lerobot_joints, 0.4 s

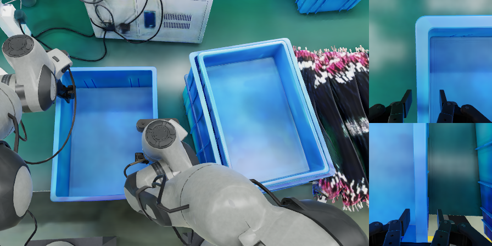R joints -25 -2 58 -163 7 162 25, 307 -57 157, 0 0 -100, 2 -100 0, 46. L joints -10 19 11 -132 -5 150 3, 523 267 158, 1 0 -100, 1 -100 0, 46. Camera 142 -46 1167, 28 -10 -96, -4 -100 9
{"right_j1.pos": -24.8, "right_j2.pos": -1.7, "right_j3.pos": 58.0, "right_j4.pos": -162.7, "right_j5.pos": 7.1, "right_j6.pos": 161.7, "right_j7.pos": 24.6, "right_grip.pos": 52, "left_j1.pos": -9.5, "left_j2.pos": 18.9, "left_j3.pos": 10.6, "left_j4.pos": -132.3, "left_j5.pos": -5.2, "left_j6.pos": 150.5, "left_j7.pos": 3.4, "left_grip.pos": 52}

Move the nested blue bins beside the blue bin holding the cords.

{"right_j1.pos": -19.7, "right_j2.pos": -10.8, "right_j3.pos": 56.4, "right_j4.pos": -162.2, "right_j5.pos": 23.3, "right_j6.pos": 154.5, "right_j7.pos": 13.1, "right_grip.pos": 52, "left_j1.pos": -10.0, "left_j2.pos": 15.3, "left_j3.pos": 11.2, "left_j4.pos": -132.6, "left_j5.pos": -3.7, "left_j6.pos": 147.2, "left_j7.pos": 2.3, "left_grip.pos": 52}
